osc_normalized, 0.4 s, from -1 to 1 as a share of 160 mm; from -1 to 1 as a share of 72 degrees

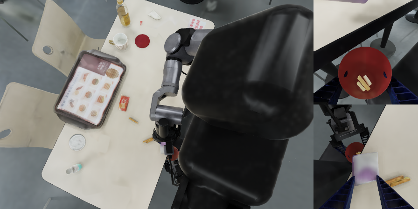R 99 130 54, -24 42 -87, 86 50 0, 47. L 34 174 -85, 65 -55 -52, -64 -77 0, 78. Camera 161 97 928, 7 -15 -99, -92 -40 0

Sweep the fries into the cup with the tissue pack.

[0.027, -0.015, 0.009, -0.002, 0.000, -0.025, 0.30, 0.000, 0.000, 0.000, 0.000, 0.000, 0.000, -0.46]
